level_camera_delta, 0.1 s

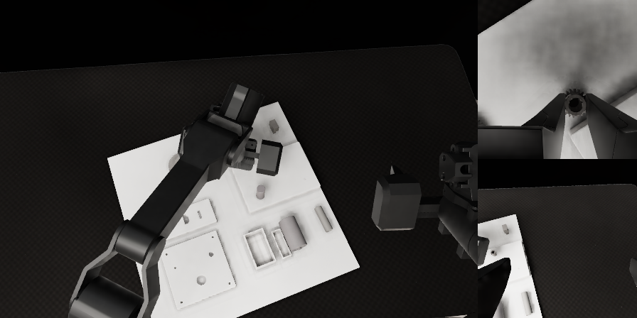R 245 488 204, -3 63 78, 100 1 3, 86. L -11 745 355, 9 91 40, 98 -1 -21, 12. Camera 779, 0 91 42, 100 0 0

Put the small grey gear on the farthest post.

R500500500500500500500 L499495500500500500494
